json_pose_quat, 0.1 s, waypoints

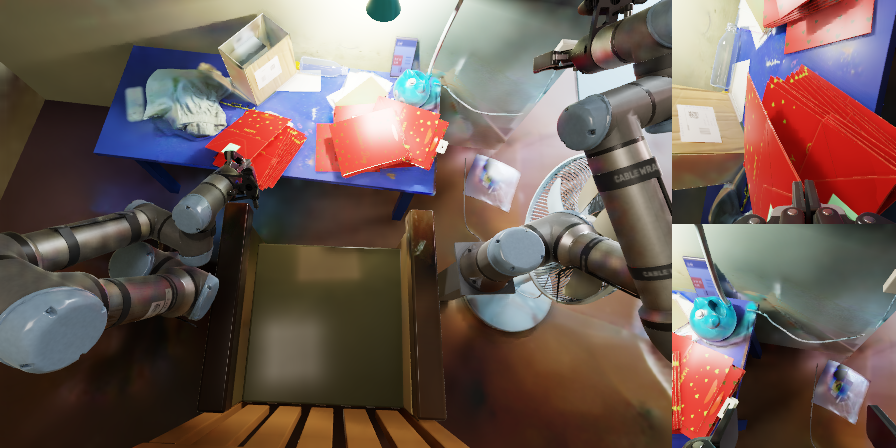R 371 -532 432, 49 1 -87, 2 -100 0, 88. L 296 221 166, 74 -21 -64, -66 -9 -74, 5. Camera -204 -20 1108, 31 -1 -95, -3 -100 0
{"right": {"position": [0.371, -0.532, 0.432], "rotation": [0.003, -0.968, -0.009, -0.252], "gripper": 0.088}, "left": {"position": [0.296, 0.221, 0.166], "rotation": [0.207, -0.639, 0.641, -0.371], "gripper": 0.005}}

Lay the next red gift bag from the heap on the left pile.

{"left": {"position": [0.277, 0.210, 0.098], "rotation": [0.158, -0.654, 0.666, -0.322], "gripper": 0.000}}
